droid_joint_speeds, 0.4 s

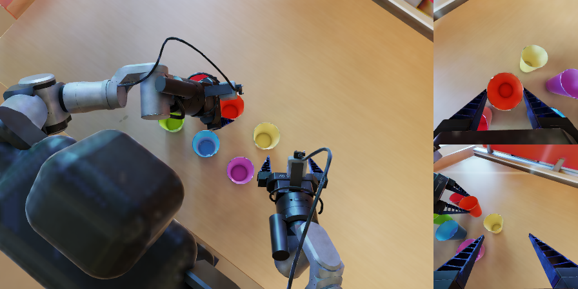R joints -23 -85 58 -128 1 21 -21, 361 -203 166, 64 46 -61, 59 -81 1, 102. L joints -24 29 -37 -108 29 59 87, 393 7 104, 45 -50 -74, -74 -67 0, 75. Camera 143 -139 1253, 12 10 -99, 61 -80 0

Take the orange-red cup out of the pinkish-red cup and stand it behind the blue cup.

[0.00, 0.00, 0.00, 0.00, 0.00, 0.00, 0.00, 0.00, 0.02, -0.04, -0.03, 0.10, -0.04, -0.10, 0.03, 0.38]
